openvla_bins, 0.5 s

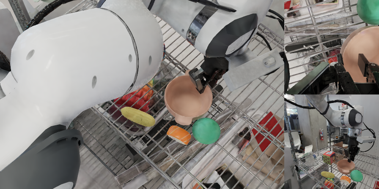R 159 -23 875, -11 53 84, -85 40 -35, 32. Camera 837, 0 -46 -89

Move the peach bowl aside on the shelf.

127 134 138 128 128 128 93
